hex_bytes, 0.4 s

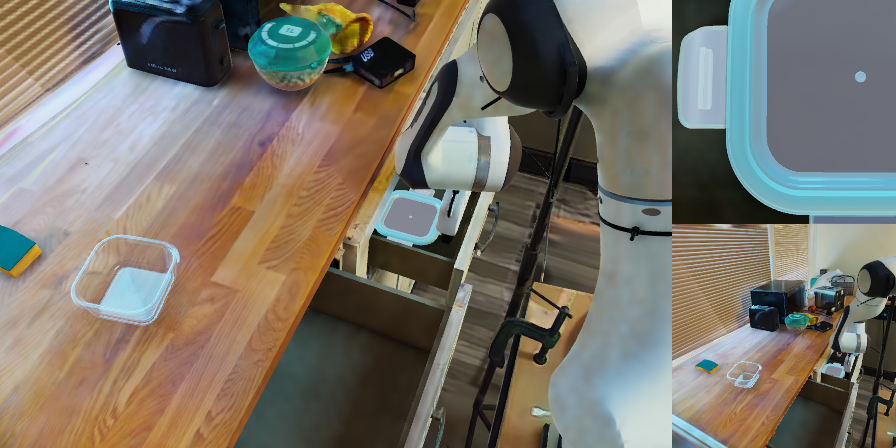R 224 892 771, 0 100 0, 39 0 92, 64. Camera 928, 0 75 66, 100 0 0

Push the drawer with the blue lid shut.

8007FE5D080080080039B
